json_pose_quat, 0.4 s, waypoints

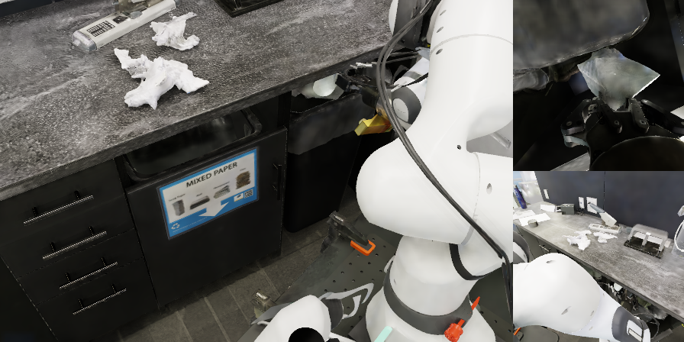R 541 -517 -88, 98 -13 -15, 18 89 41, 47. Camera -95 453 812, 46 -47 -75, -71 -70 0
{"arm": {"position": [0.541, -0.517, -0.088], "rotation": [0.647, 0.209, 0.727, 0.097], "gripper": 0.047}}

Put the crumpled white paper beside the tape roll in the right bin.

{"arm": {"position": [0.602, -0.538, -0.124], "rotation": [0.629, 0.288, 0.721, 0.046], "gripper": 0.010}}
